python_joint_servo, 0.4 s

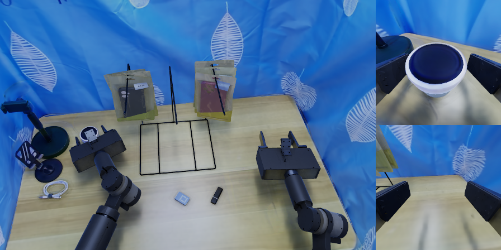R joints -97 100 97 -111 12 29 -21, 575 -287 104, 97 0 -26, 0 -100 0, 85. L joints 46 103 102 42 -121 51 -71, 632 335 41, 78 45 -44, 50 -86 0, 86. Camera 78 4 867, 58 -1 -81, -1 -100 0
right.servo_j([-1.698, 1.747, 1.689, -1.938, 0.202, 0.510, -0.366])
right.gripper.move(0.085)
left.servo_j([0.810, 1.797, 1.777, 0.741, -2.106, 0.897, -1.239])
left.gripper.move(0.086)

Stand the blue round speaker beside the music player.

right.gripper.move(0.086)
left.servo_j([0.809, 1.795, 1.782, 0.740, -2.111, 0.897, -1.241])
left.gripper.move(0.071)
